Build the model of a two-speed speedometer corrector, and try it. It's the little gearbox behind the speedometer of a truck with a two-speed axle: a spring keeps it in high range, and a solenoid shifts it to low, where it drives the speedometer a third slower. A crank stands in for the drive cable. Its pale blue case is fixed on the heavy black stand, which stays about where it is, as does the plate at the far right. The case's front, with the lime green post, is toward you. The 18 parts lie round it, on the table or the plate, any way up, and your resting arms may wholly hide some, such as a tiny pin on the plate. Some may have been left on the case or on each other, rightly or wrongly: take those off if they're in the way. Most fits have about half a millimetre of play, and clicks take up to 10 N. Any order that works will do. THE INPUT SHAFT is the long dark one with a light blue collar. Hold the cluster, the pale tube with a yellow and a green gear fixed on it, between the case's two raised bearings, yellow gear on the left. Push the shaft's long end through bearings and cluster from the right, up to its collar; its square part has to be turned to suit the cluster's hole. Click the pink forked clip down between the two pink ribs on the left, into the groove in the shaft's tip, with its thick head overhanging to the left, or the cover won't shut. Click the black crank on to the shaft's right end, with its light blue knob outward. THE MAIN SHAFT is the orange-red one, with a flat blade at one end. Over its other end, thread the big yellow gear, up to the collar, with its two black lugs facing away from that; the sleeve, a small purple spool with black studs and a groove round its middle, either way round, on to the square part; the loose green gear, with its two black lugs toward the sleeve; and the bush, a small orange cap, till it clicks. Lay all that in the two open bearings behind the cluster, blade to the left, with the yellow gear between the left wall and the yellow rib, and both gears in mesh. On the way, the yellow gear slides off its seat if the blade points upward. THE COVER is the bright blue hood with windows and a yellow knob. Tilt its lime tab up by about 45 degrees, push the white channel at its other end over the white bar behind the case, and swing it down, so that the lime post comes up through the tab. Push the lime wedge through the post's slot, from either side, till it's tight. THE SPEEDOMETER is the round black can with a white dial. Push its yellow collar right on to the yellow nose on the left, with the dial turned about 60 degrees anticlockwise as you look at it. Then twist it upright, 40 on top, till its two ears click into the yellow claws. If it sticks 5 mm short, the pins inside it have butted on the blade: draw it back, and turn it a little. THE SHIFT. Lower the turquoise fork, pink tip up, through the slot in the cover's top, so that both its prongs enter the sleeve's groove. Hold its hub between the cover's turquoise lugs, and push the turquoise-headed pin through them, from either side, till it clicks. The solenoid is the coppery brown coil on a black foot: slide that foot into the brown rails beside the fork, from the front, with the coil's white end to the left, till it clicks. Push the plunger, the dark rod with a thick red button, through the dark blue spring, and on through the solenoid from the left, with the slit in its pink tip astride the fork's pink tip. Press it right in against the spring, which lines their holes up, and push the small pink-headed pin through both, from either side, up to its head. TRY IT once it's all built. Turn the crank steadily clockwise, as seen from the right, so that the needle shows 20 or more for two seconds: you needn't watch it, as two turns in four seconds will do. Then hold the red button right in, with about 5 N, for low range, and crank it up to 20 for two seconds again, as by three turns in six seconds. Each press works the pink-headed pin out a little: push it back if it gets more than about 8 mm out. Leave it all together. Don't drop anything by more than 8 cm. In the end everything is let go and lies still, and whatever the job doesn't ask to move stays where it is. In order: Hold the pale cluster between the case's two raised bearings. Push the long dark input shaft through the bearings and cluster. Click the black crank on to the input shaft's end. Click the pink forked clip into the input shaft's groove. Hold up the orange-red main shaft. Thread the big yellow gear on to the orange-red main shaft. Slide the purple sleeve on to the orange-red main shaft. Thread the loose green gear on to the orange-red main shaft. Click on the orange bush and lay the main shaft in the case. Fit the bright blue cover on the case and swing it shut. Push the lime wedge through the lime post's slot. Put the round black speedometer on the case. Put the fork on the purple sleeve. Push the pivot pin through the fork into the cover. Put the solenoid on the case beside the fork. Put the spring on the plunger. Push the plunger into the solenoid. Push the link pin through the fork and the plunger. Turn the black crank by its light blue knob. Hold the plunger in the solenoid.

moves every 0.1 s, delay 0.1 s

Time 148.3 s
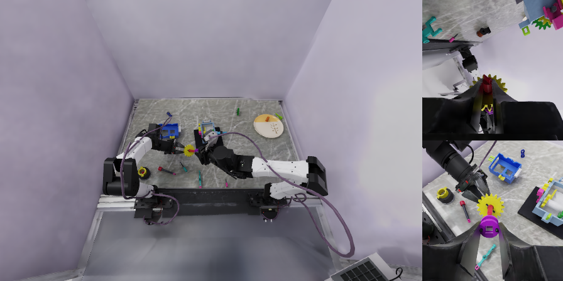C557 R482671352429530564569512572029 L471692363581556514515457589013

R495505505
R496506506
R496506506
R496506506
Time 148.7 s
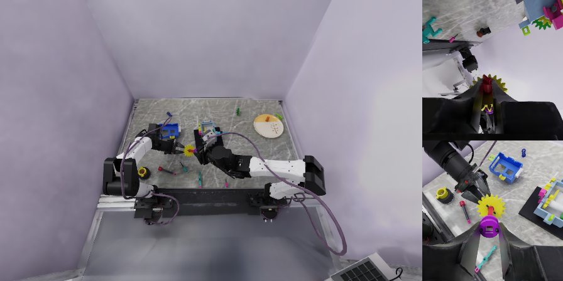C557 R481673353429530563569512572029 L471692363581557514515457589013

R496505505
R496506506
R496506506
R496505506
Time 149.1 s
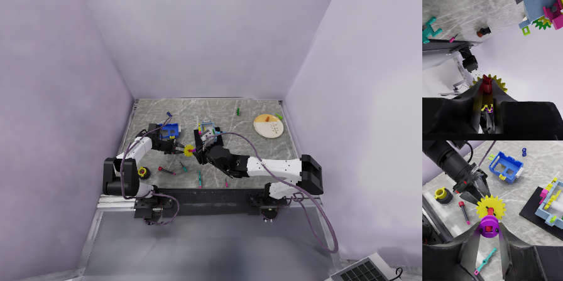C557 R479674354429531563569512571029 L471692363581557514515457589013

R496506506
R496506506
R496505505
R496505506
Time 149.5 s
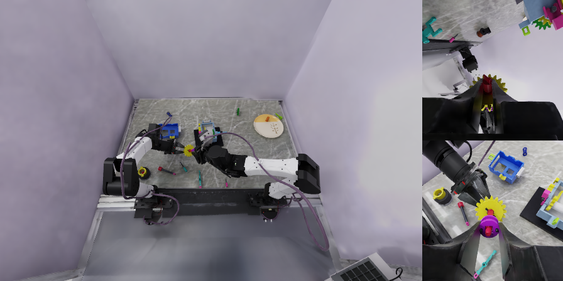C557 R478676355429531564569512571029 L471692363581557514515457589013

R496506506
R496506505
R496506506
R496506506
